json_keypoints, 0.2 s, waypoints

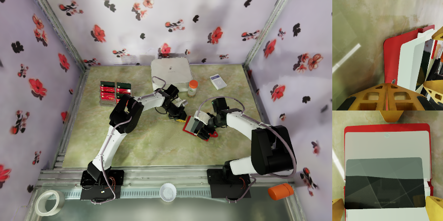R 251 -205 31, 17 38 -91, 89 -45 -2, 84. L 306 -115 14, -35 -70 -62, -27 -55 79, 0. Camera -113 -2 851, 50 -1 -86, -1 -100 0
{"right": {"points": [230.3, -250.8, 140.3, 204.3, -180.9, 32.8, 297.3, -228.4, 30.2]}, "left": {"points": [348.1, -30.8, 87.7, 303.0, -120.9, 21.7, 308.4, -109.8, 6.0]}}

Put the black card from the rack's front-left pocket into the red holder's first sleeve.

{"right": {"points": [239.2, -244.9, 138.0, 215.2, -177.4, 30.0, 302.4, -221.9, 27.2]}, "left": {"points": [345.7, -31.3, 84.1, 299.9, -119.2, 15.8, 305.3, -107.8, 0.3]}}
